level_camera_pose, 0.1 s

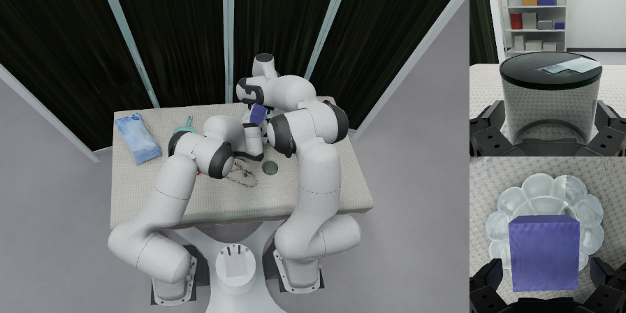R 106 1067 811, 0 100 -3, 95 -1 -31, 85. L 278 1115 707, 97 17 20, 20 1 -98, 85. Camera 1166, -1 89 46, 100 2 0
R526767453500600497595499469085 L570779427597517520520501402085

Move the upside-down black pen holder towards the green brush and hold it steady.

R526774455500600500595500469085 L570780427596519520521500402085
